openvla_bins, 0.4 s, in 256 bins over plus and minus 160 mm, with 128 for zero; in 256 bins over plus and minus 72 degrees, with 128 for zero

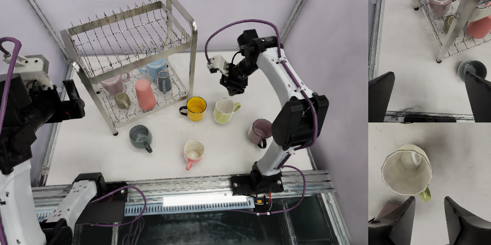R 187 -134 828, -40 31 86, 17 -90 40, 38. L -339 -54 584, -9 -50 86, 99 -9 6, 90. Camera 857, 0 -47 -88

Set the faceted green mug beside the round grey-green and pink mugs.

128 129 128 128 128 128 108 129 128 128 128 128 128 255
